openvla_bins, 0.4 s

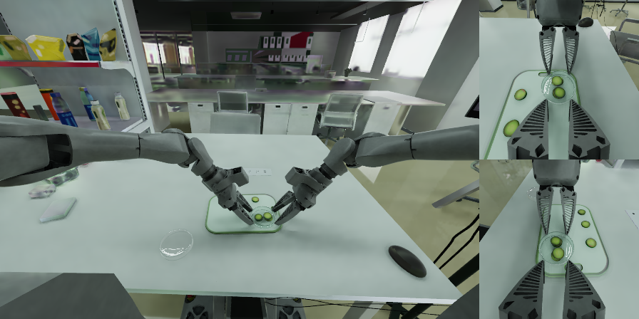R 145 217 679, -57 71 41, -1 -50 87, 54. L 39 216 678, 56 71 42, 1 50 -86, 54. Base. Camera 557, 1 -87 -50

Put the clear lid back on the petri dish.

136 121 122 127 127 128 115 117 121 124 129 129 129 115 128 128 128
